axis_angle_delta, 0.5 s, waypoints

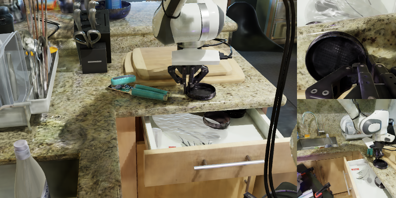R 554 -299 17, 7 -8 -99, 70 71 -1, 6. Camera -43 433 502, 64 -60 -49, -68 -73 0

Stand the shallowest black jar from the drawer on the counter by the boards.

position: 0.6 -0.3 0.0; rotation: -0.45 -0.78 -0.43 1.8; gripper: 2.8
